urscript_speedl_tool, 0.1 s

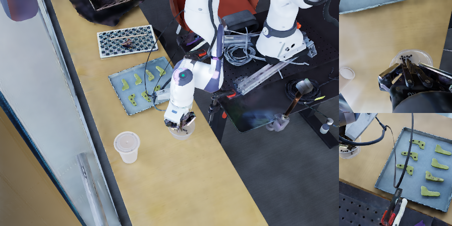R 44 1221 782, 0 100 1, 95 -1 31, 12. Camera 1241, 0 82 58, 100 0 0

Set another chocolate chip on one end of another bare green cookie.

speedl(in_tool([0.001, 0.000, 0.003, 0.00, 0.00, 0.00]), a=5)
rq_move(222)
